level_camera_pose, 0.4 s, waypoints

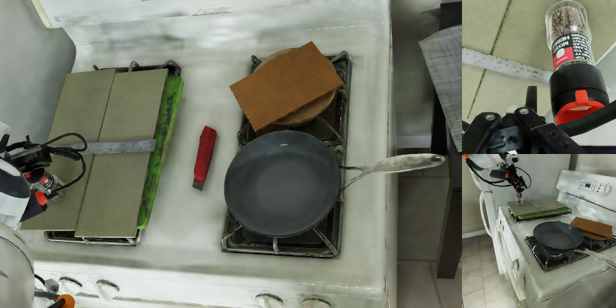R -612 739 464, -14 86 48, -96 0 -27, 67. Camera 901, -24 84 49, 96 28 0
R347685366486586548404500473067

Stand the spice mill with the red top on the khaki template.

R348679362486586548404500473066
